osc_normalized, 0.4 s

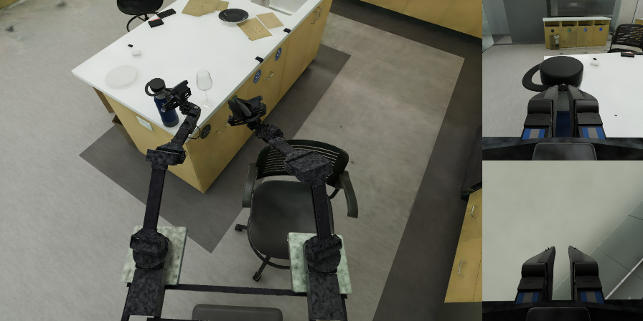R 426 19 482, -3 52 85, 1 85 -52, 18. L 700 353 258, 65 76 -1, 76 -65 -1, 11. Camera -177 -20 1112, 51 1 -86, 2 -100 0

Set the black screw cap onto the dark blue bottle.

[0.000, 0.000, 0.000, 0.000, 0.000, 0.000, 0.49, 0.001, -0.002, -0.063, -0.010, 0.014, 0.001, 1.00]
